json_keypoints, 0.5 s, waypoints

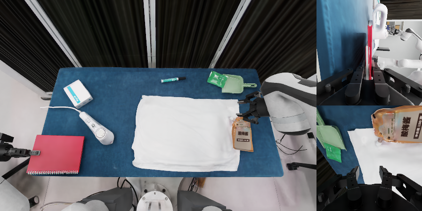R 482 -371 147, 28 36 -89, -96 14 -24, 47. L 249 550 56, 5 -98 -21, 2 -21 98, 11. Camera 189 -5 858, 38 1 -93, 5 -100 1
{"right": {"points": [449.1, -414.7, 253.5, 514.3, -376.3, 154.6, 450.3, -366.7, 138.6]}, "left": {"points": [242.7, 666.7, 81.1, 249.6, 546.3, 71.4, 248.9, 552.7, 40.8]}}

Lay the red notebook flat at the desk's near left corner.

{"right": {"points": [468.1, -389.6, 249.8, 509.8, -391.6, 132.4, 448.4, -364.5, 129.3]}, "left": {"points": [245.4, 669.6, 73.8, 252.7, 550.3, 58.4, 252.4, 554.6, 38.5]}}
